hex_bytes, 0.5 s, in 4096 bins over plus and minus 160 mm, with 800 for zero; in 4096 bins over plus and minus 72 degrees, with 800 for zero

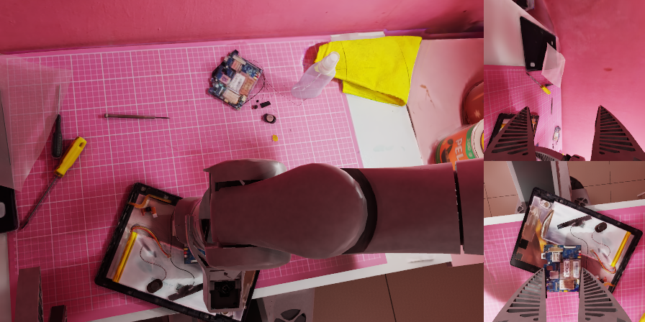R 67 686 62, 0 100 7, -100 0 -5, 61. L -126 559 -31, -14 36 92, -5 -93 36, 119. Camera 739, 17 96 24, 98 -18 0

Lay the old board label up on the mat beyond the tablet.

4F83AE7BB7D280255796B800800800800800800020
